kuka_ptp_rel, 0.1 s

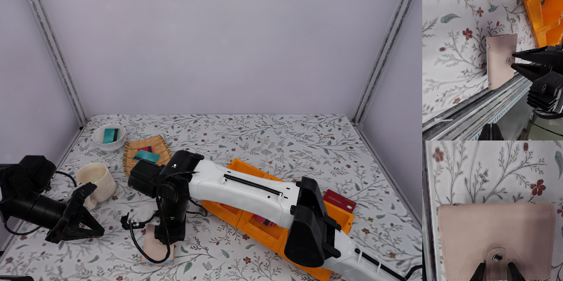R joints 69 154 154 -78 -6 -24, 177 123 63, -2 23 -97, 100 6 -1, 19. L joints 0 64 37 -61 49 -6, 154 272 121, 2 -75 -66, 5 -65 75, 0. Camera -165 -3 668, 76 3 -65, 3 -100 -2

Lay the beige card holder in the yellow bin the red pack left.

R: PTP_REL {A1 -0.03, A2 0.31, A3 0.60, A4 -0.33, A5 -0.01, A6 -0.03}
R: GRIP(13.5)
